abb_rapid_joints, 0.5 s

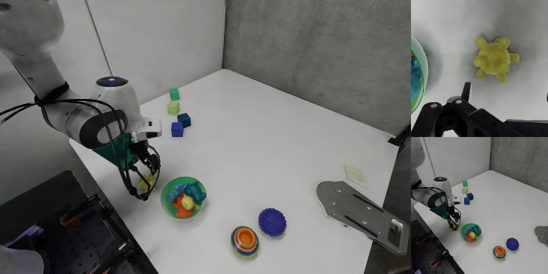R joints 15 23 -1 -153 2 176 2, 390 97 102, 1 1 -100, -20 98 1, 88. Camera 243 -339 650, 53 49 -69, 69 -72 1
MoveAbsJ [14.8,22.6,-0.7,-152.9,1.6,176.4,2.1], vmax, fine, tool0;
g_MoveTo 87.8;

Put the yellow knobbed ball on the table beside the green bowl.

MoveAbsJ [16.0,16.2,-1.8,-155.7,0.8,171.5,2.2], vmax, fine, tool0;
g_MoveTo 87.5;
